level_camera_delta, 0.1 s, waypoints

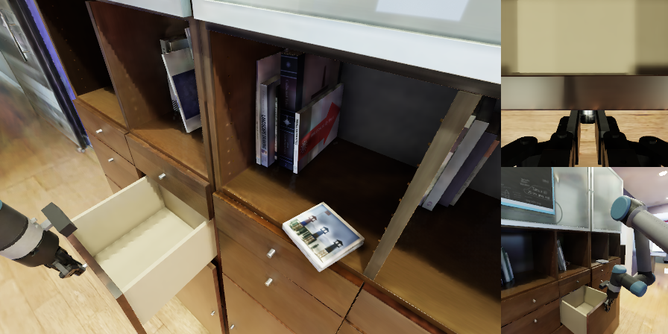R -420 608 349, 16 97 19, 77 0 -64, 11. Camera 430, 0 64 77, 100 0 0

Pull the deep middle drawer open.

R492502491499501500489
